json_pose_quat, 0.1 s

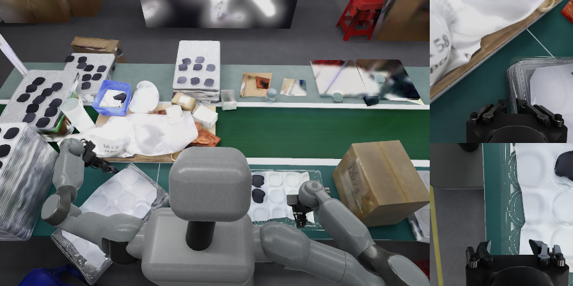R 205 -417 128, 0 -7 -100, 100 1 0, 70. L 462 487 70, 8 -48 -87, -68 -66 31, 18. Camera -187 -49 1340, 55 1 -83, 2 -100 0
{"right": {"position": [0.205, -0.417, 0.128], "rotation": [0.023, 0.702, 0.711, -0.025], "gripper": 0.070}, "left": {"position": [0.462, 0.487, 0.070], "rotation": [0.218, 0.904, -0.347, 0.125], "gripper": 0.018}}

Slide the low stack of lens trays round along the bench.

{"right": {"position": [0.206, -0.416, 0.128], "rotation": [0.023, 0.703, 0.711, -0.023]}, "left": {"position": [0.460, 0.459, 0.071], "rotation": [0.225, 0.894, -0.372, 0.111], "gripper": 0.020}}
